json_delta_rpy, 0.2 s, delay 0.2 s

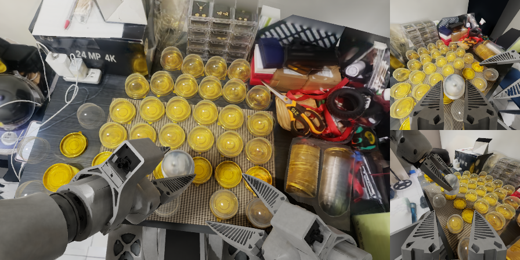R 421 -97 96, 47 57 -67, 77 -64 0, 109. L 488 11 121, 44 -47 -77, -73 -69 1, 67. Camera 365 -18 611, 38 -2 -93, 0 -100 2

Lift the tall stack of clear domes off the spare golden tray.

{"right": {"grip": 0.92}, "left": {"position": {"x": -0.1, "y": 0.0, "z": -0.4}, "grip": 0.53}}
